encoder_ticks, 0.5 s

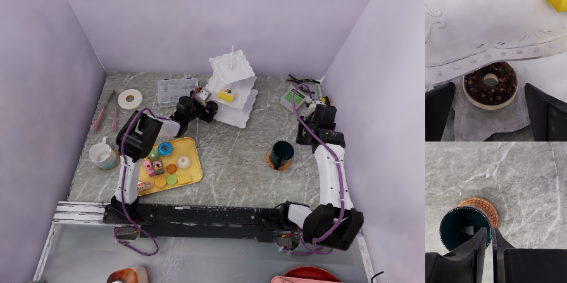R joints -9 67 58 -42 -4 -5, 292 -343 169, 63 -3 -78, -4 -100 0, 10. L joints -26 127 68 42 11 3, 504 20 49, 75 -60 -27, -62 -79 0, 82. Camera -161 -13 972, 46 1 -89, 4 -100 1
1946,2813,2711,1566,2004,1986,10,1748,3489,2824,2522,2178,2086,82

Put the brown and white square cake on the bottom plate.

2054,2816,2693,1605,1931,1974,20,1755,3385,2764,2480,2184,2087,82
